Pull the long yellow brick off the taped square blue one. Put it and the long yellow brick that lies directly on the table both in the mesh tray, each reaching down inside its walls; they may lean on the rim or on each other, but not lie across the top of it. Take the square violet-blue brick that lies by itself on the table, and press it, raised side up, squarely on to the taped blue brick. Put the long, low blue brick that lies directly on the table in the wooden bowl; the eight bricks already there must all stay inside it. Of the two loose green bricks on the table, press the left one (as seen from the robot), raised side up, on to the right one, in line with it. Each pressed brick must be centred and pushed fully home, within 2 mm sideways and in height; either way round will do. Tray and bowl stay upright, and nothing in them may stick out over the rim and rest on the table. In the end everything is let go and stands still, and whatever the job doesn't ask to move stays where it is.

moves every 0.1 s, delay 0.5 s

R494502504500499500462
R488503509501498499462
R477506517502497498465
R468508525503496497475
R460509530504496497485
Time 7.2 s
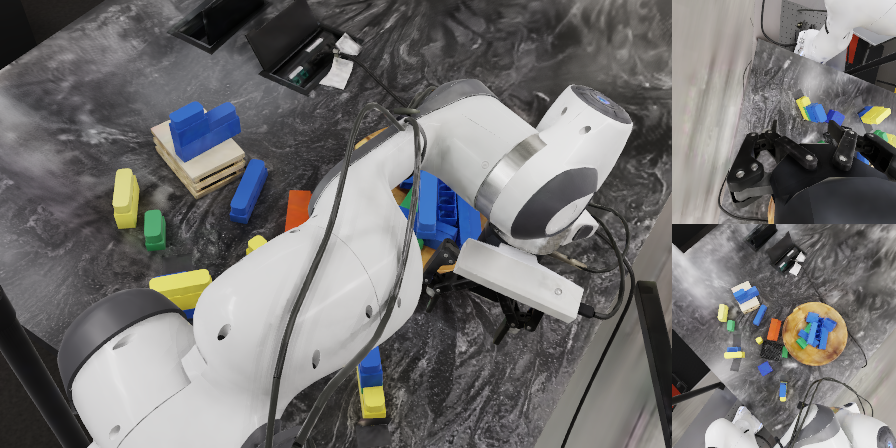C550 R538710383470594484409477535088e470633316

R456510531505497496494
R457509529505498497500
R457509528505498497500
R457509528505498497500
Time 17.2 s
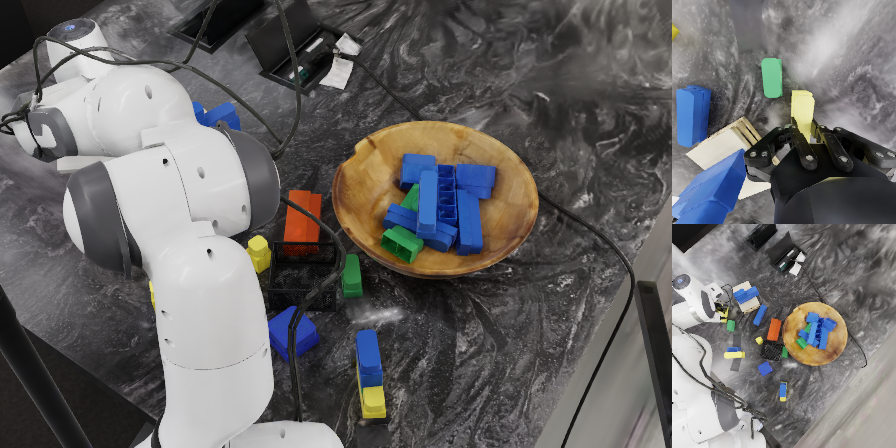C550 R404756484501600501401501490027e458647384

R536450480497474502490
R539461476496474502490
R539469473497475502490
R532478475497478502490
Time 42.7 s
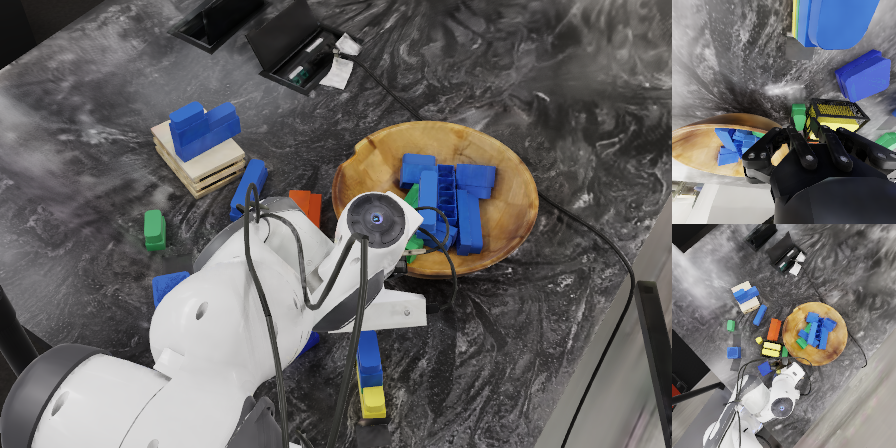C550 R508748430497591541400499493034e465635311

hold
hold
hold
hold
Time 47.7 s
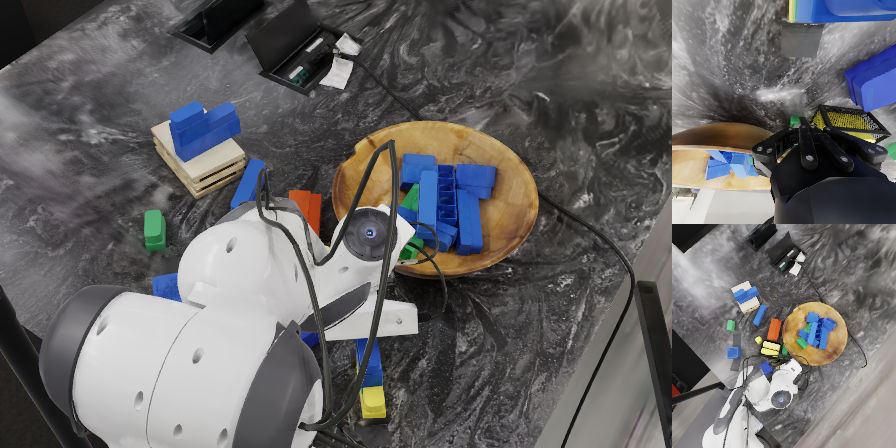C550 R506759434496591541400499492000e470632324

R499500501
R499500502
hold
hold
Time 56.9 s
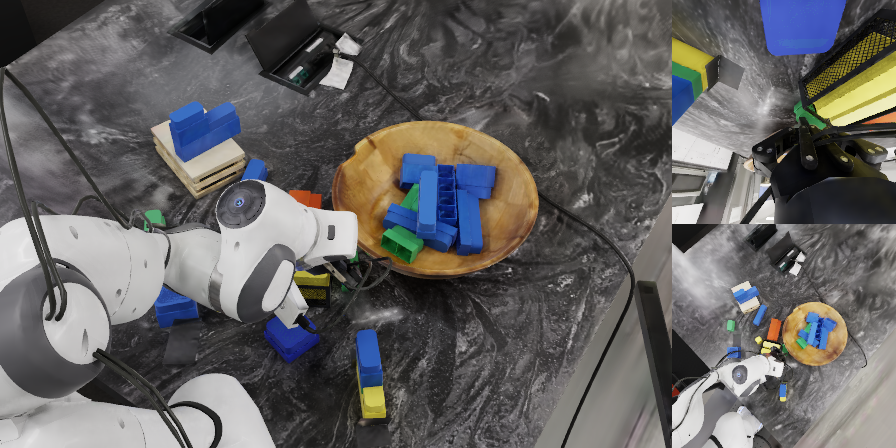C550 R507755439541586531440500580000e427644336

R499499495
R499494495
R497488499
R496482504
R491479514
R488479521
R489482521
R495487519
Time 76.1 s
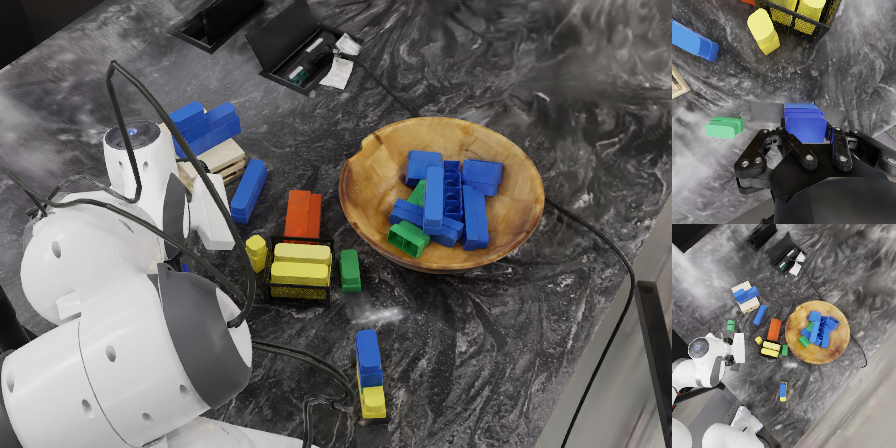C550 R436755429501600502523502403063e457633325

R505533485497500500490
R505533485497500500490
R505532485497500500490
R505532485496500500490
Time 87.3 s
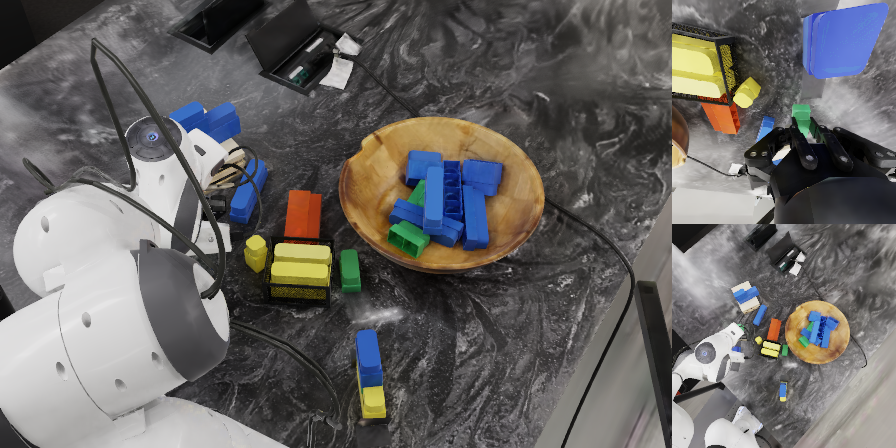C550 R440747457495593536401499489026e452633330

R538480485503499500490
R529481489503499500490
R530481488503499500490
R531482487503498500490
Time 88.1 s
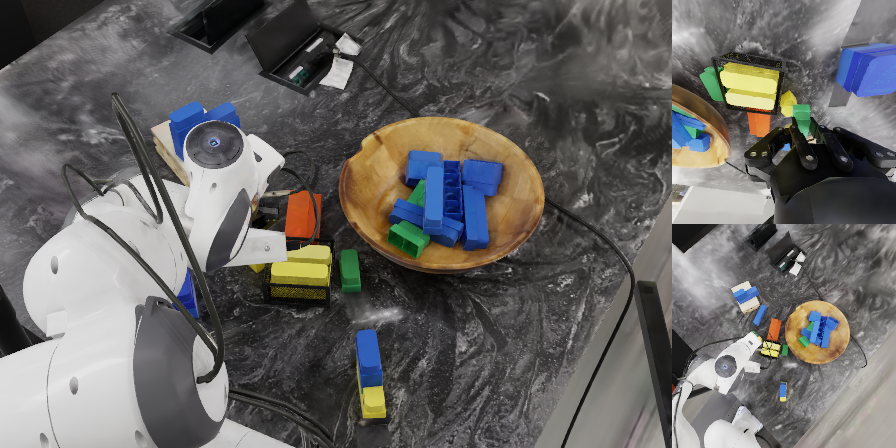C550 R461743449497593536400500491026e452635320

R540483487503499500490
R532484490503499500490
R534485490503499500490
R537486489503499499490
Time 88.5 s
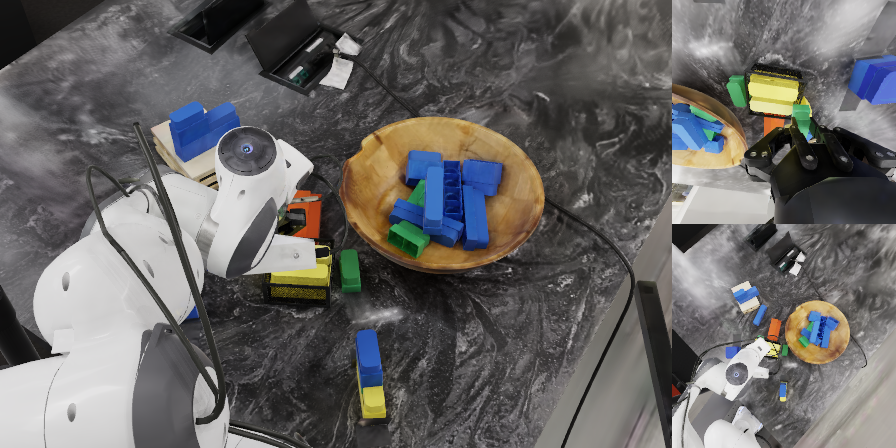C550 R471742445497593536400500492026e453636316

R543487487503499499490
R545489487503499498490
R542490488503498498490
R536491490503498498490
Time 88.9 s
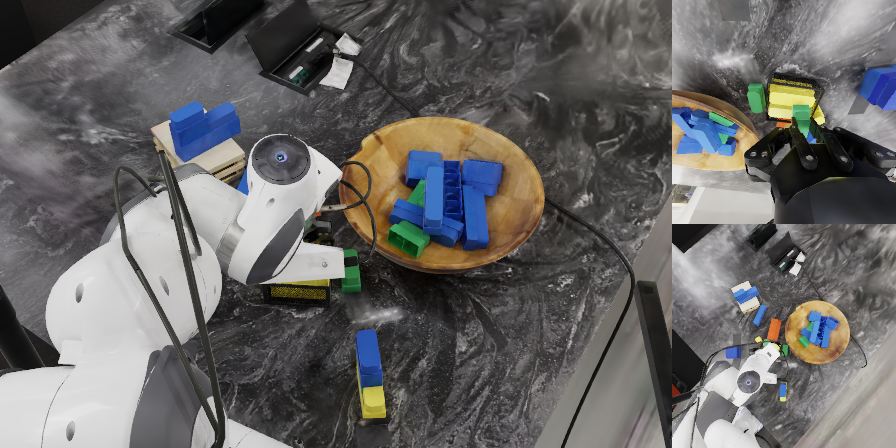C550 R481741442496593536400499493026e453636314

R529491492503498498490
R521490496502498498490
R517492498502498497490
R515494499502498497490
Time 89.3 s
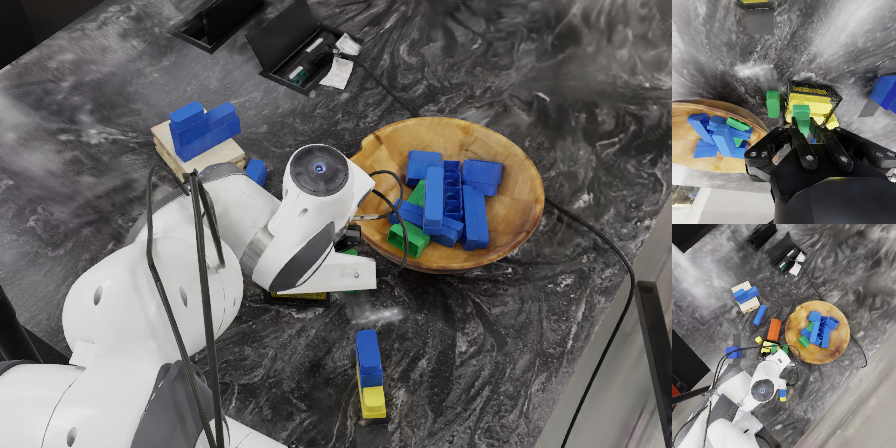C550 R492741438496593536400498494026e453636313

R515495500502498498490
R515496500502498498490
R516496502503498497490
R516496502503498497490
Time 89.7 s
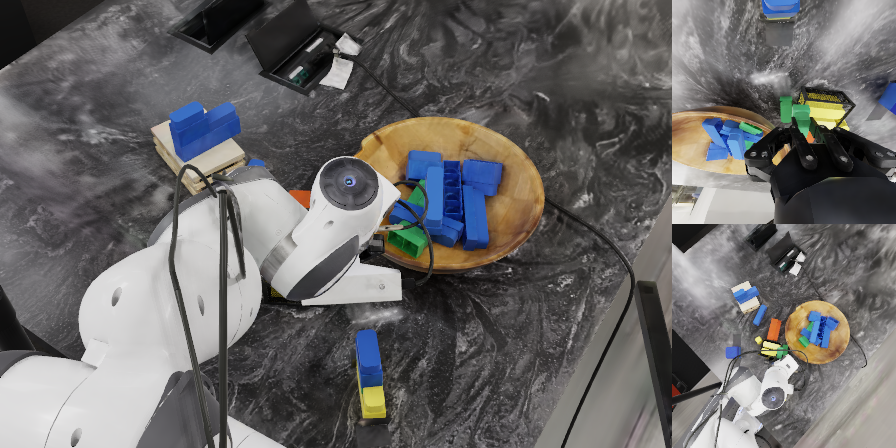C550 R500742435496593537400498494026e454636313

R516496503503499497490
R515495504503499497490
R513494504503499497490
R512494505503499497490
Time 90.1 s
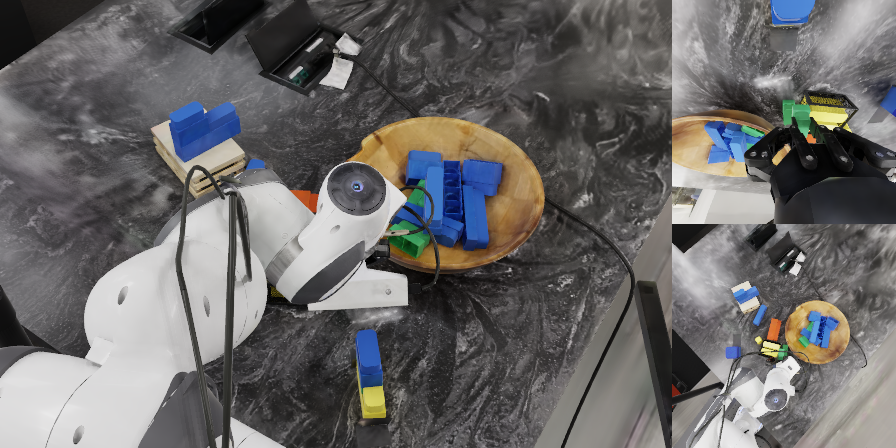C550 R502744433495593536400498494026e454636314

R511493505503499497490
R511491506503499497490
R510490506504499497490
R508491506503499497490
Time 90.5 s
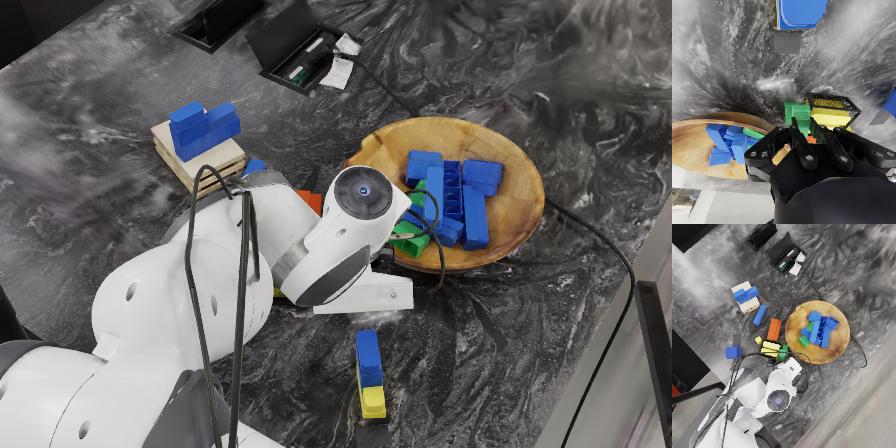C550 R503744432495593536400497494026e455636315

R505492505503499498490
R501493505
R499495503
R498497502
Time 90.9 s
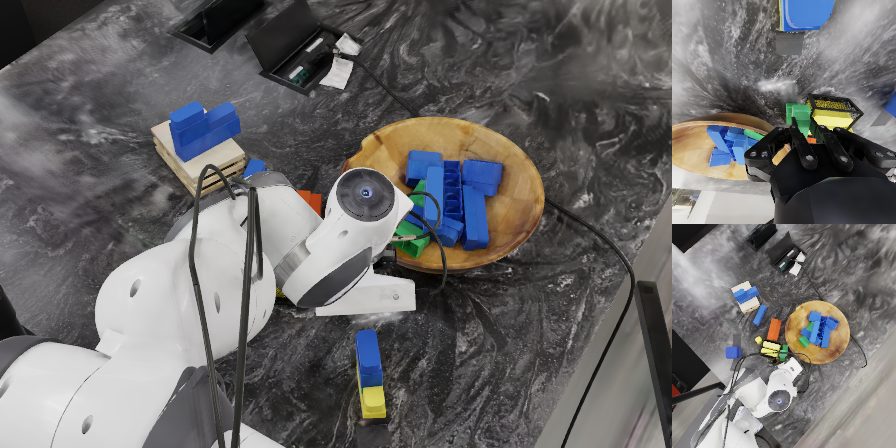C550 R504745432496593536400498493026e455635315

R498498500
R498499500
hold
hold
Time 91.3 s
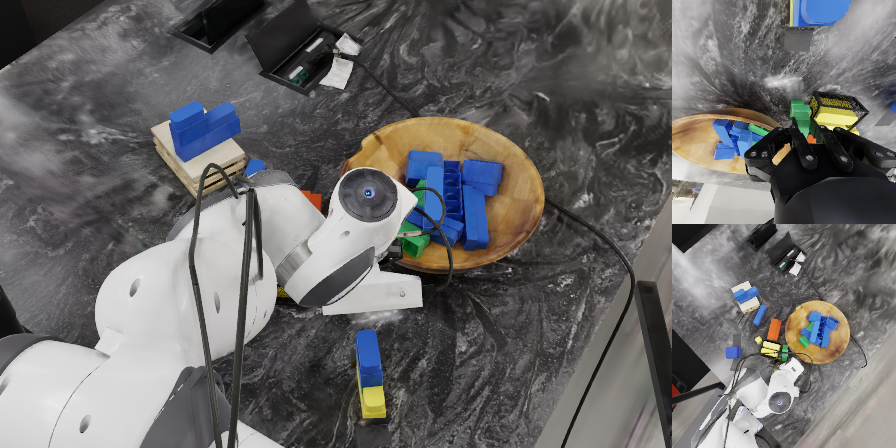C550 R506743433498592538400501492026e455635315

hold
R499501498
R499501498
R499501498
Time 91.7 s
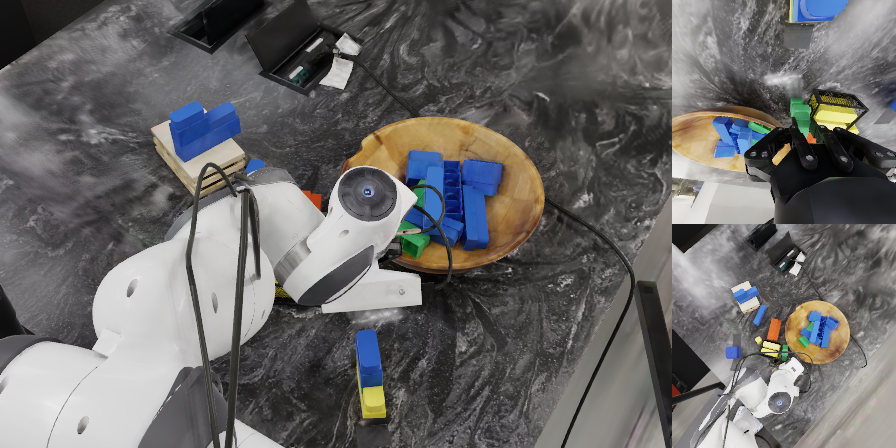C550 R506743434498592539400501492026e455635315

R499501498
R499501498
R499501498
R499501498
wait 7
R500505503499500501490
R499511505
R499515509
R499518512
R500516514
R501513516
R501510518
R501507520
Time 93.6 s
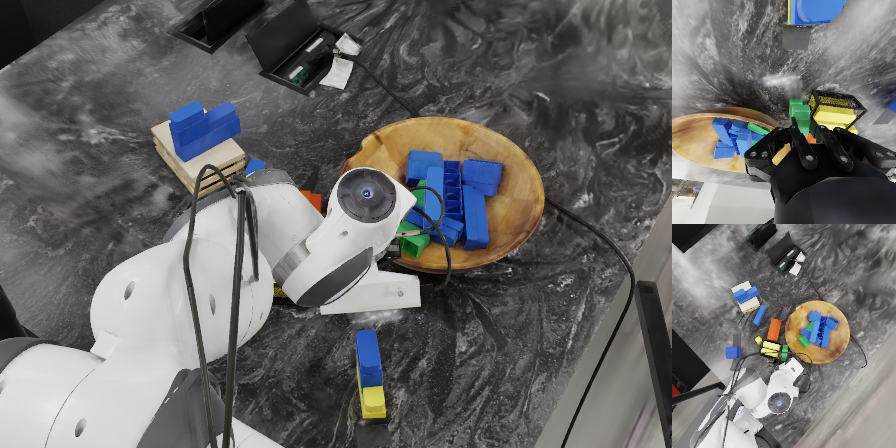C550 R505743433497592539400500492026e455635315

R501505519
R501504520
R501504520
R501504519
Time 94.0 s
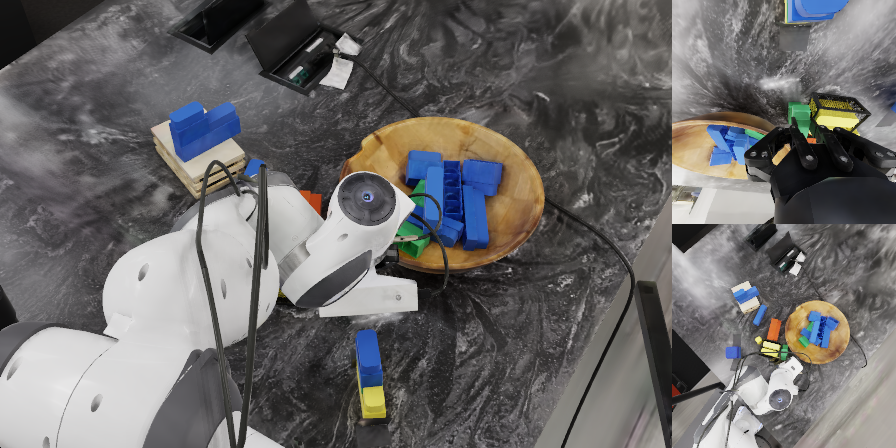C550 R505747434496593537400499493026e456634319

R501504517
R502503516
R502503514
R502502513
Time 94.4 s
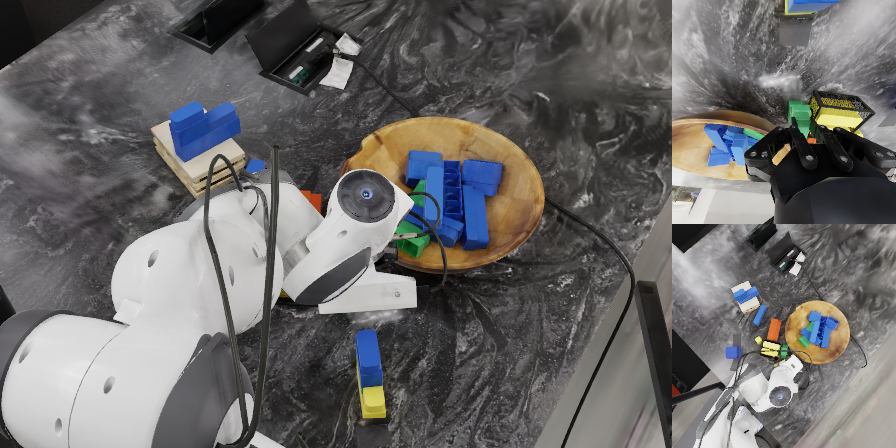C550 R505748436496593537400499493026e458633321

R501502512
R501502512
R501503510
R501503507
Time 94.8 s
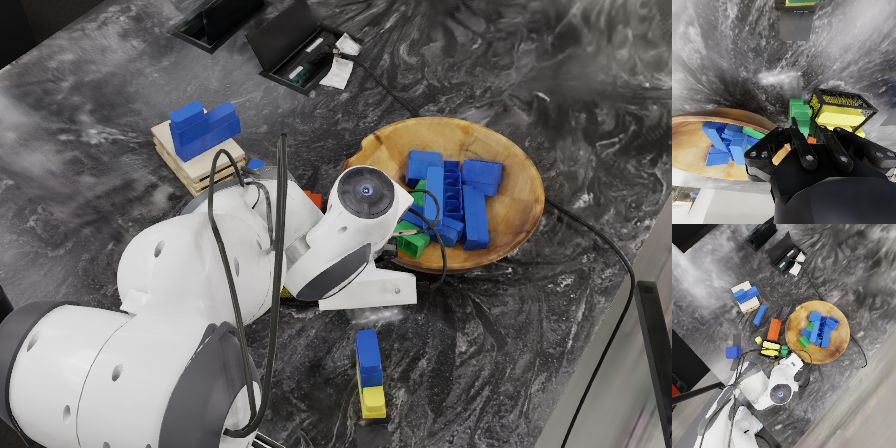C550 R505748438496593537400499493026e459633323

R501502504
hold
hold
R500498499
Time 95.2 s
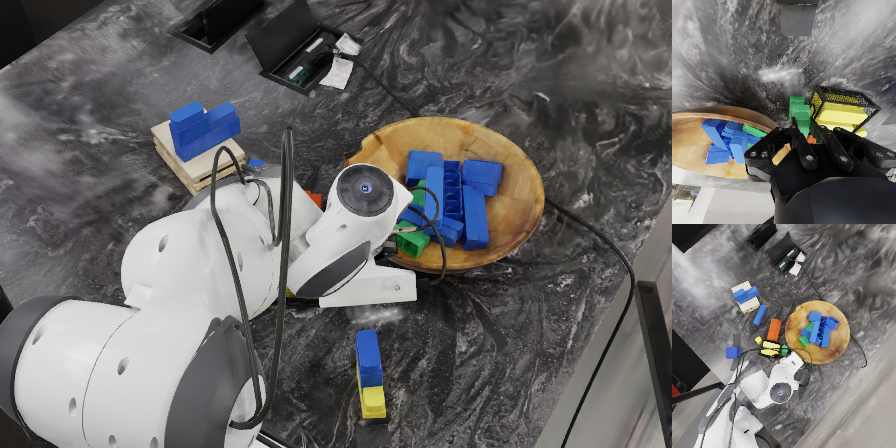C550 R505748439497592538400500492026e460633324

R500498498
R500498498
R500498498
R500498498
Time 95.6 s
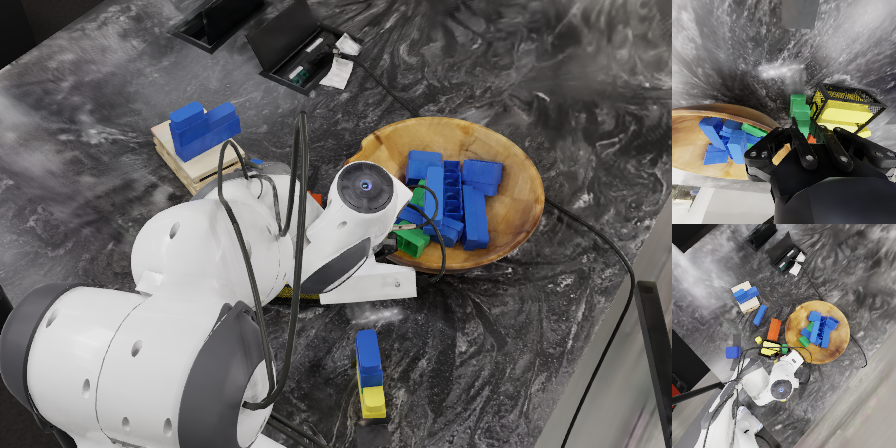C550 R505749441497592538400500492026e461632327

R500498498
R499498498
R499499498
R499499498
R499500498
R499501498
R499501497
R499502497
R499501498
R499501498
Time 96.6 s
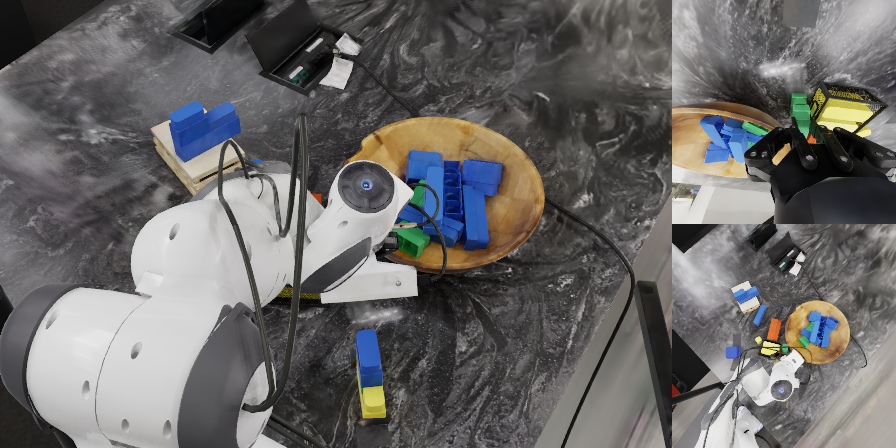C550 R505749441497592539400500492026e461632326

hold
hold
hold
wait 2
R500500502
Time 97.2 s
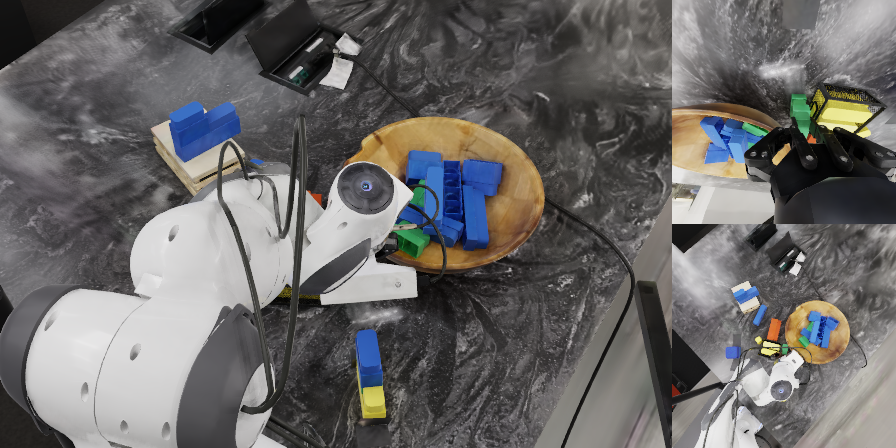C550 R505749441497592538400500492026e461632326

R500501503
R500501503
R500501503
R500502503
R500502503
R501504503
R501506503
R501508503
R501509503
R502509503
R503509503
R504508503
R504507503
R504506503
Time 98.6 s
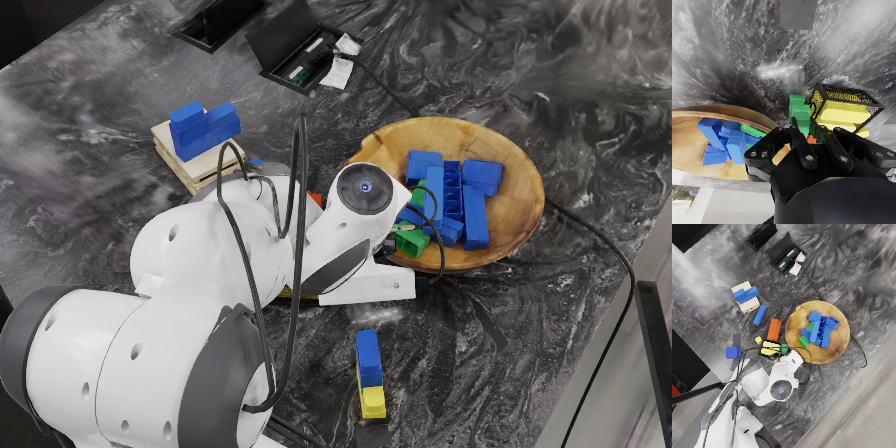C550 R504750441496592538400499492026e461632326

R504505503
R504504503
R503504502
R502503501
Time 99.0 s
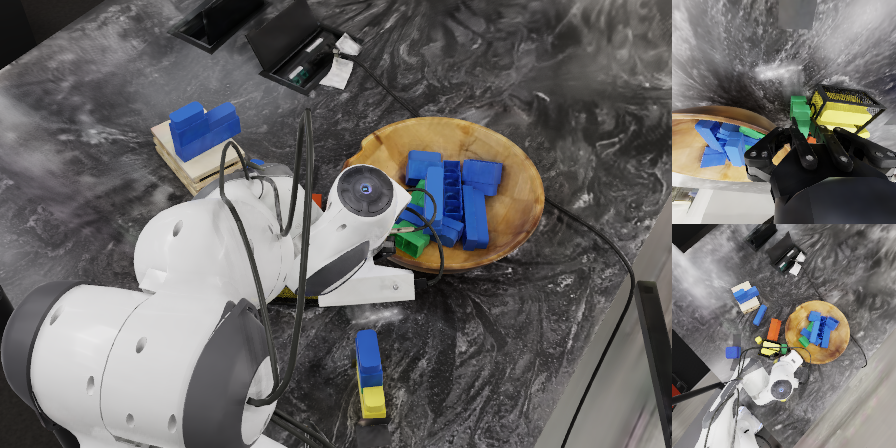C550 R504751441496592538400499492026e462632327

R502503501
R501502500
hold
hold
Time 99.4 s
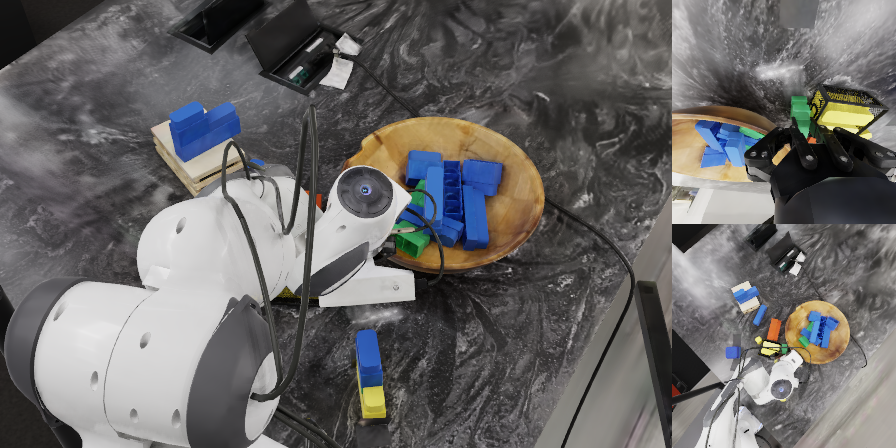C550 R505751441496592538400499492026e463632328

R500498501
R500497501
R500497501
R500497501
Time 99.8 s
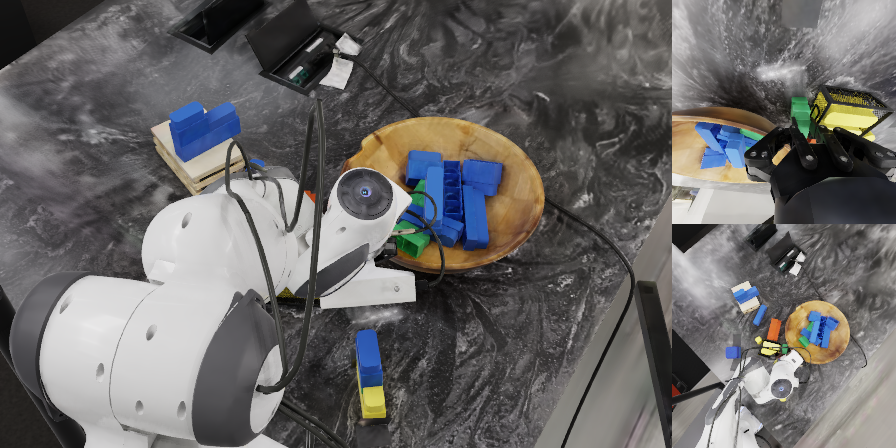C550 R505753441497592538400500492026e463631329

R500497501
R500497501
R500498500
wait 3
R500499498
R501500496499500500490
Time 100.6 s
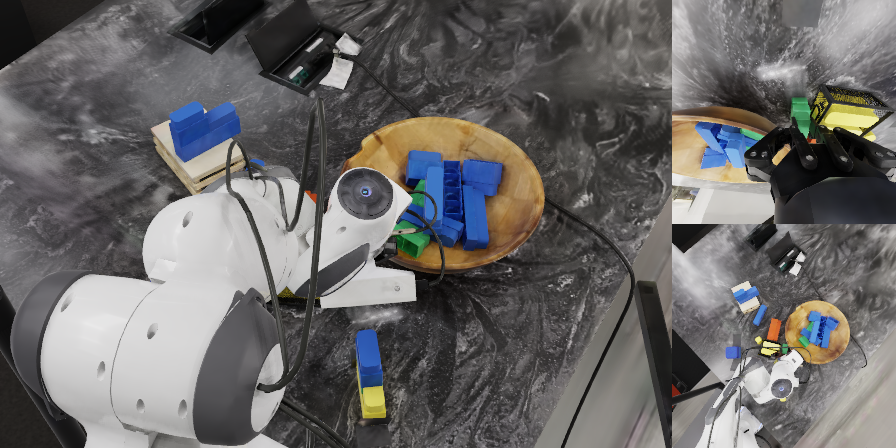C550 R505752442497592538400500492026e463631329

R502500494
R502501491
R502503490
R502504489
R501507489
R500508489
R498512489
R498516489
R497519489
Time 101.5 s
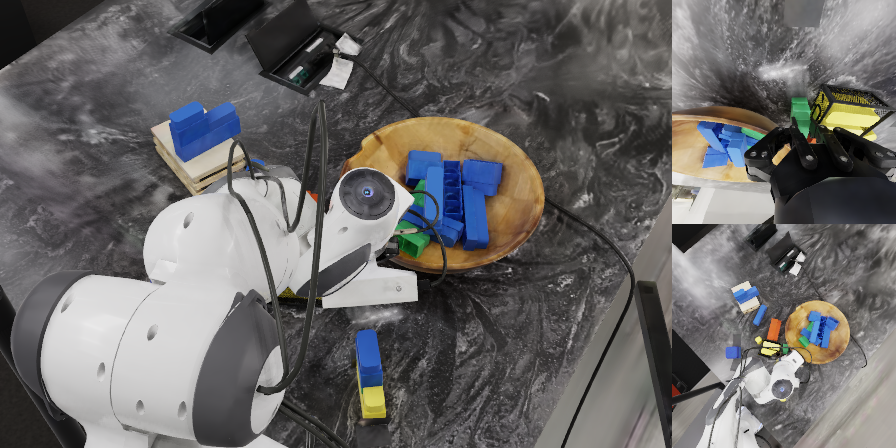C550 R506752441497592538400500492026e464631329

R498520490
R498520491
R498520490
R498523489
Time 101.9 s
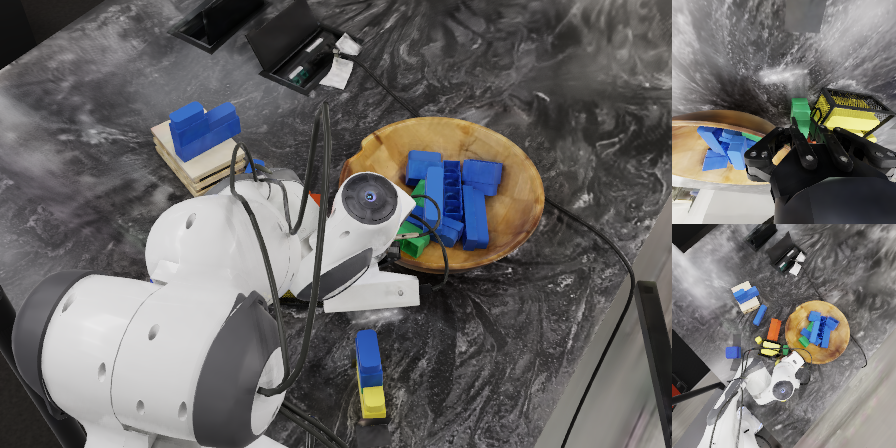C550 R506754440496592538400499492026e464631329

R498526488497500500490
R497528487496500500490
R497530486496500500490
R497530486495500500490
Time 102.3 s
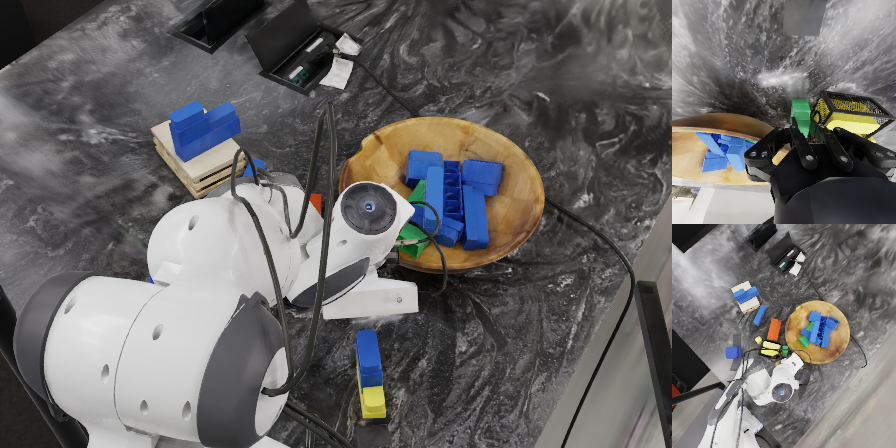C550 R506755439497592540400500492026e464631329

R497530486495500500490
R497530486494500500490
R497530486494500500490
R497530486494500500490
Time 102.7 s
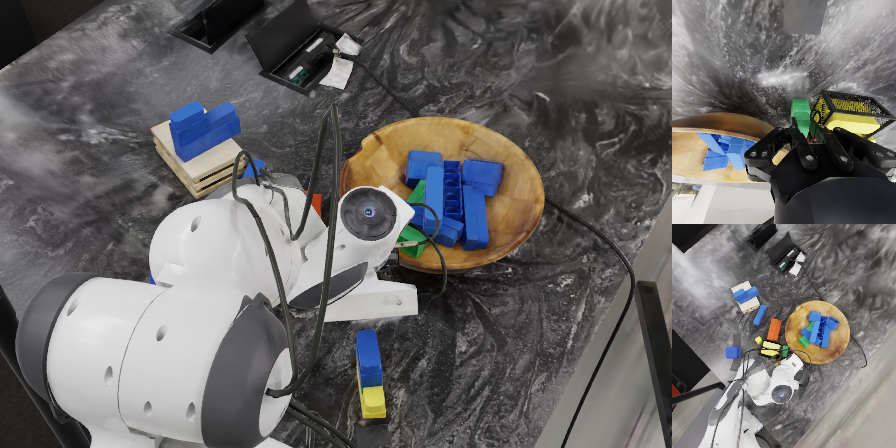C550 R506755439497591542400500492026e465631329

R497530486494500500490
R497530486494500500490
R497530486493500500490
R497532484492500500490
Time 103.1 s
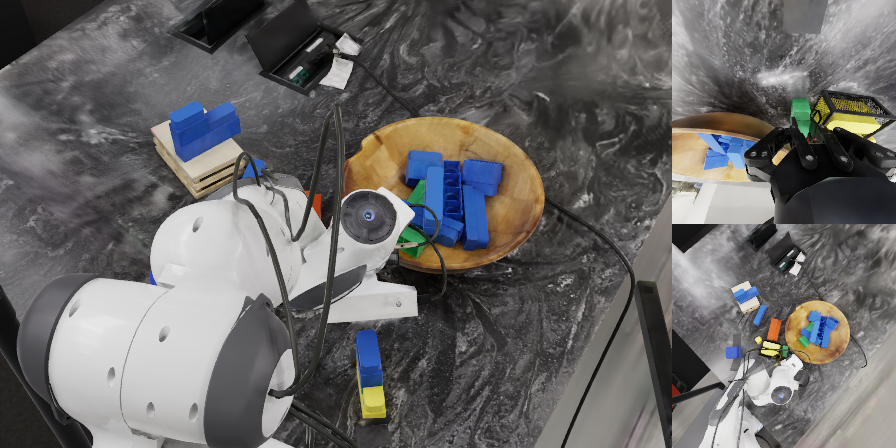C550 R506755440497590543400500493026e465631328

R496535483492500500490
R496537482491500500490
R495539480490500499490
R495542479489500499490
R495543478489500499490
R495543478489500500490
R495543478489500500490
R495543478489500500490
R495543478489500500490
R495543478489500500490
R495543478489500500490
R495543478489500500490
R495543478489500500490
R498523489493500500490
R500504499498501500490
R500502499
R500500499
R500500499498501500514
R500499499498501500509
R500492495497501500509
R501485491
R499473487
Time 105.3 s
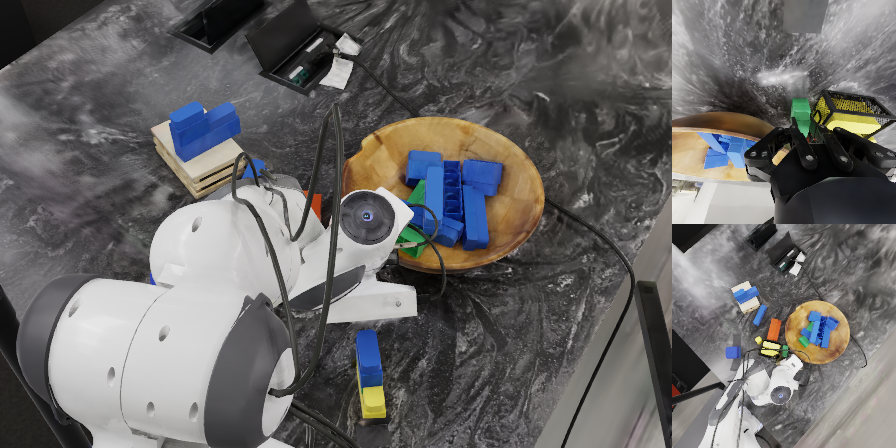C550 R506755440497590543400500492026e465631328

R497462484
R488463496496503500514
R480467509494505500514
R474475519491507499511
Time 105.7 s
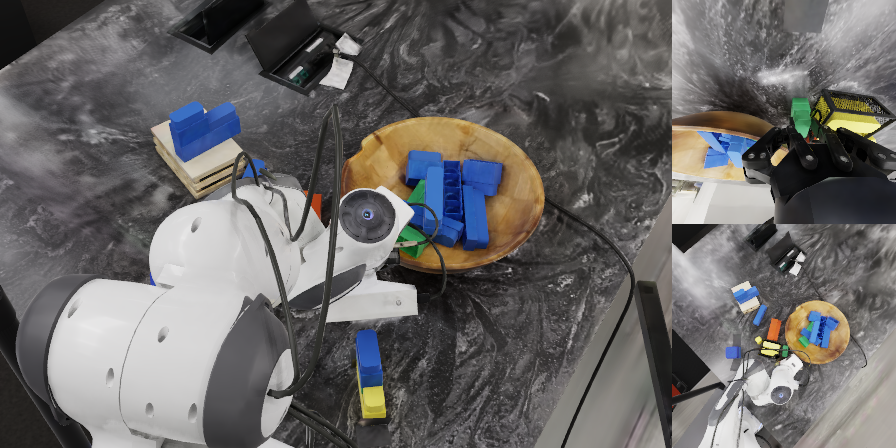C550 R506754440497591542400500492035e464632327

R472486527489507499500
R473495532489508500500
R474500535488508500500
R481505530490507501500
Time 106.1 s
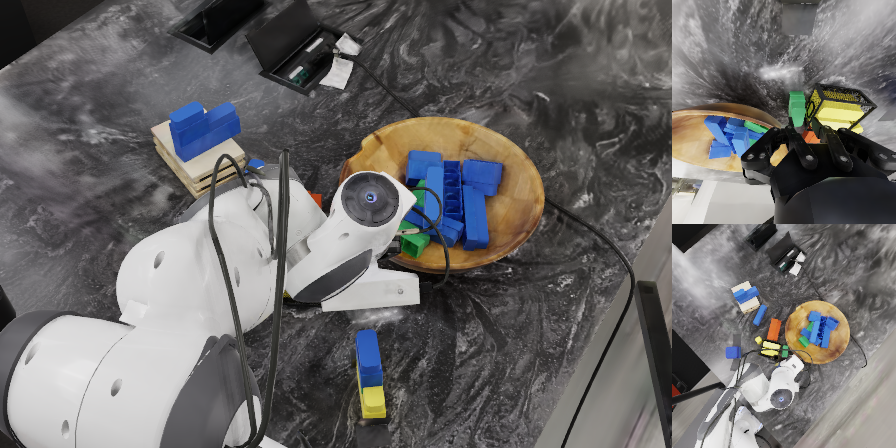C550 R504744439496591542400499492043e458633320

R481508532489507501500
R480510535489508501500
R477511538489508501500
R480510534490507501500
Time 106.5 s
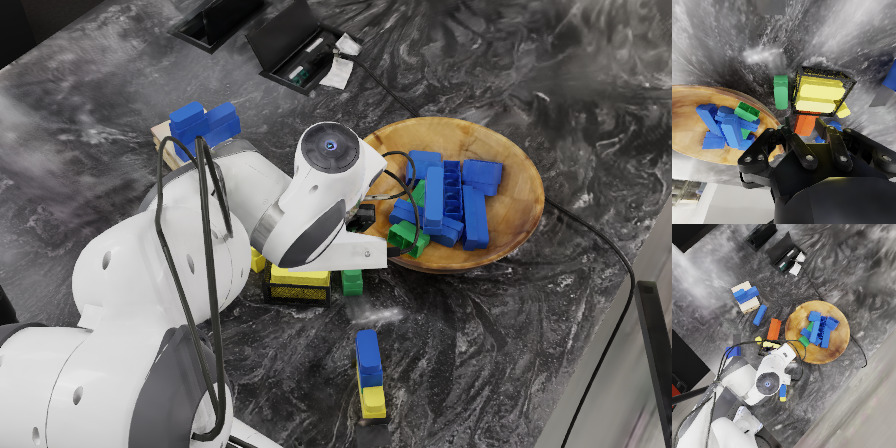C550 R495737446498593537400499497049e453634321

R479512535490507501500
R478513536490507501500
R474513539489508501500
R478512534491507502500
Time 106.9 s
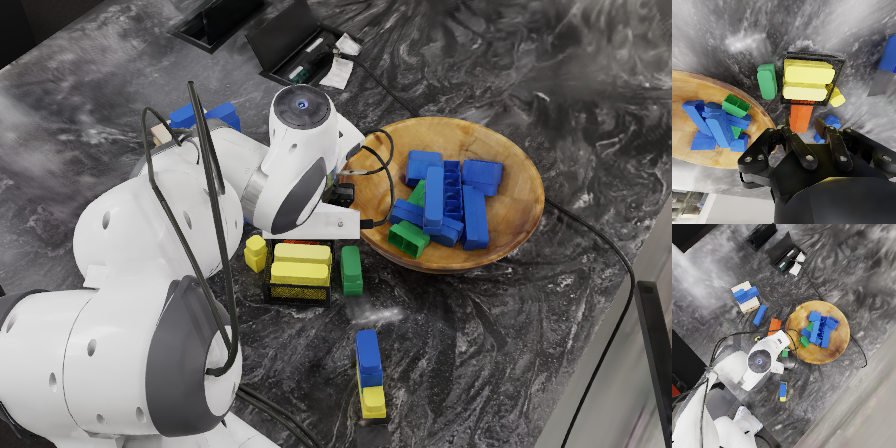C550 R488737455500595530400499502049e455633330

R477513536491507502500
R477515537491508502500
R474516540490508502500
R477515535491507502500
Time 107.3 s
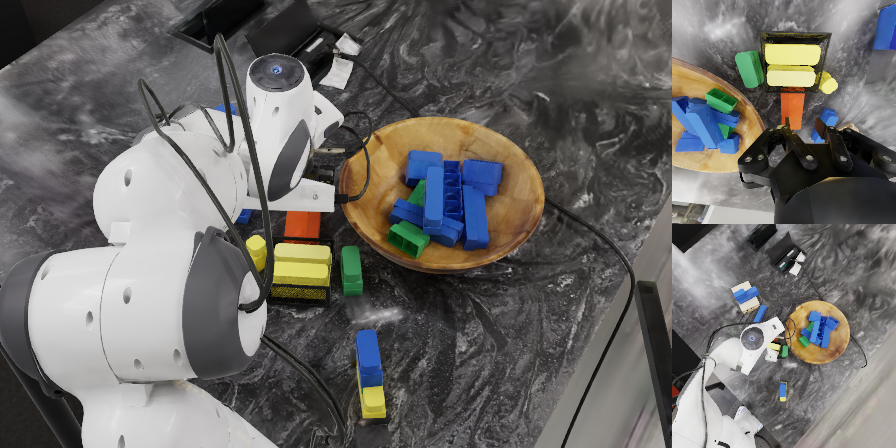C550 R480739464501597523400499507049e459632341

R477516536491507502500
R478516534491508502500
R477516532492508501500
R479515529493507501500
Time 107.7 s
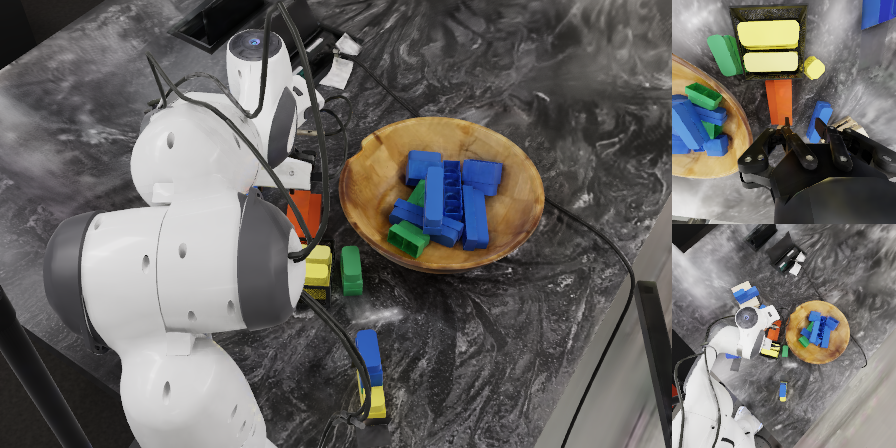C550 R473741473501599516401500512049e467632352

R485513523494506500500
R490513518495505500500
R494513515496505499500
R495513513496504499500
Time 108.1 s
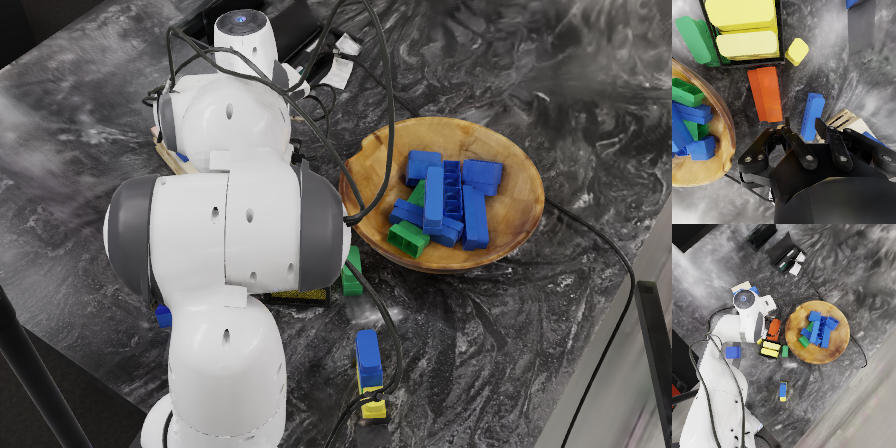C550 R467744482501600509401499517049e476636364

R495512511496504498500
R496511510497504498500
R496511510497504498500
R496511509497504498500
